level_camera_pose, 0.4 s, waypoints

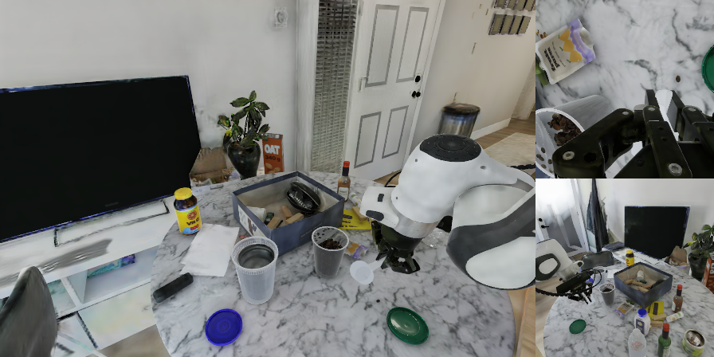R 261 458 451, 2 95 32, 29 30 -91, 15. Camera 589, -1 46 89, 100 3 0
R565615363502595532529530409015

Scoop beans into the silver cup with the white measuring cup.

R558598363519582555532548418000
